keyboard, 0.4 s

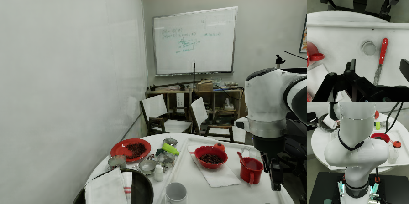R 348 383 383, 17 98 -7, -39 0 -92, 71. Camera 563, -2 27 96, 100 6 0

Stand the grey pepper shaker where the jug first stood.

> x1
